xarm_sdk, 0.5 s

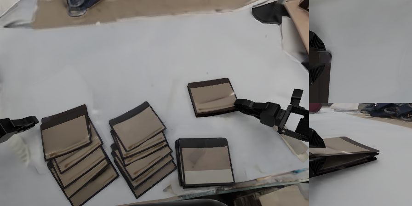R 432 -378 54, 65 62 -44, -23 -39 -89, 15. L 469 443 46, 53 -33 -78, 23 -83 51, 22. Camera 149 4 720, 45 -6 -89, -14 -99 0
right.set_servo_cartesian([432.1, -378.2, 53.8, -116.0, -6.4, -43.5])
right.set_gripper_position(138)
left.set_servo_cartesian([468.7, 442.6, 46.5, 146.9, -21.3, 28.9])
left.set_gripper_position(198)

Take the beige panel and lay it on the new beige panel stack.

right.set_servo_cartesian([419.2, -390.0, 44.7, -116.2, -6.3, -43.5])
right.set_gripper_position(144)
left.set_servo_cartesian([468.7, 442.5, 46.4, 147.0, -21.2, 28.9])
left.set_gripper_position(202)
